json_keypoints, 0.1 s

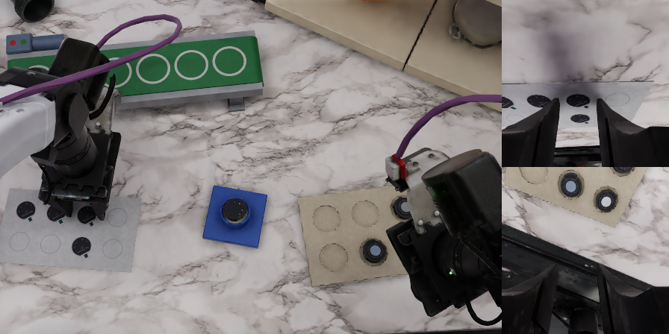R 171 -197 117, 28 17 -94, 51 -86 0, 43. L 275 238 14, -1 0 -100, -7 -100 0, 36. Camera 23 18 853, 35 0 -94, 3 -100 1
{"right": {"points": [137.5, -217.2, 230.6, 155.0, -169.9, 117.3, 187.4, -224.1, 117.2]}, "left": {"points": [276.4, 237.3, 133.9, 273.3, 209.4, 13.8, 277.4, 265.7, 13.9]}}

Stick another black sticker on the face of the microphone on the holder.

{"right": {"points": [137.5, -217.3, 230.7, 154.8, -169.6, 117.4, 187.6, -224.4, 117.4]}, "left": {"points": [276.9, 237.6, 122.0, 274.1, 209.5, 2.0, 278.3, 265.7, 2.0]}}
